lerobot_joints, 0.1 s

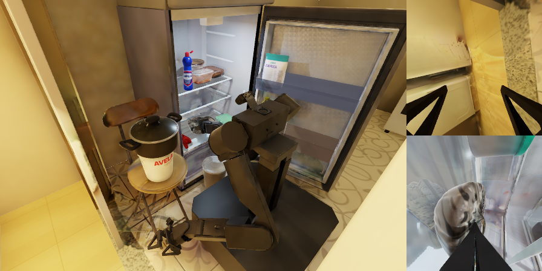R joints -22 -2 18 -90 68 38 43, 564 -115 435, 90 -24 -37, 35 -12 93, 0. L joints -46 -9 35 102 -41 -4 -31, 40 558 298, 32 80 -50, -19 -47 -86, 99. Camera -443 701 1224, 63 -53 -56, -64 -77 0
{"right_j1.pos": -22.1, "right_j2.pos": -2.5, "right_j3.pos": 18.1, "right_j4.pos": -90.2, "right_j5.pos": 68.4, "right_j6.pos": 38.0, "right_j7.pos": 43.3, "right_grip.pos": 0, "left_j1.pos": -46.0, "left_j2.pos": -9.0, "left_j3.pos": 35.3, "left_j4.pos": 102.3, "left_j5.pos": -40.6, "left_j6.pos": -4.1, "left_j7.pos": -31.0, "left_grip.pos": 99}

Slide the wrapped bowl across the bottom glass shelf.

{"right_j1.pos": -17.0, "right_j2.pos": -1.2, "right_j3.pos": 20.7, "right_j4.pos": -95.0, "right_j5.pos": 66.4, "right_j6.pos": 41.8, "right_j7.pos": 44.2, "right_grip.pos": 0, "left_j1.pos": -46.0, "left_j2.pos": -9.0, "left_j3.pos": 35.3, "left_j4.pos": 102.3, "left_j5.pos": -40.6, "left_j6.pos": -4.1, "left_j7.pos": -31.0, "left_grip.pos": 100}
